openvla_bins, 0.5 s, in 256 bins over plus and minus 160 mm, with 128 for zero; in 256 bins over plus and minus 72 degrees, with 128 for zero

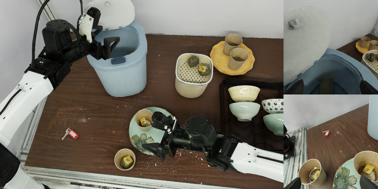R 29 134 718, -87 -2 50, 38 -68 63, 84. L -112 -199 727, 65 -52 56, 75 55 -35, 80. Camera 862, -7 -46 -89

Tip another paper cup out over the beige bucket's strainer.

119 202 149 138 133 116 230 128 128 128 128 128 128 221
